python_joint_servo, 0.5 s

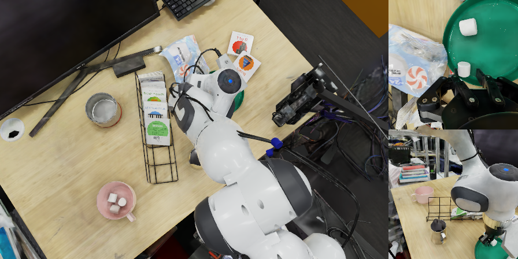R joints 2 33 -24 -121 55 160 -149, 564 -254 37, 27 -3 -96, -95 15 -28, 46. Camera 327 44 1170, 14 -15 -98, -71 -71 1
arm.servo_j([0.041, 0.568, -0.412, -2.113, 0.960, 2.795, -2.604])
arm.gripper.move(0.046)

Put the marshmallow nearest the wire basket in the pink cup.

arm.servo_j([0.026, 0.609, -0.400, -2.075, 0.963, 2.801, -2.600])
arm.gripper.move(0.045)
